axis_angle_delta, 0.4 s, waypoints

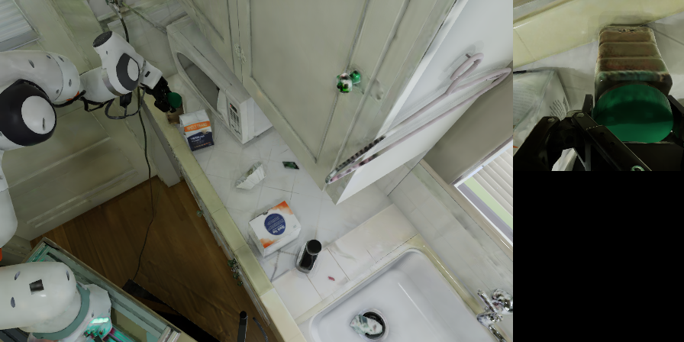R 697 225 102, 23 -28 -93, 76 65 -1, 65. Camera 182 -440 1084, 39 23 -89, 50 -87 0

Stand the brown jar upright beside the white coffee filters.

position: -0.6 0.1 2.0; rotation: -0.04 0.24 -0.97 0.6; gripper: 2.4
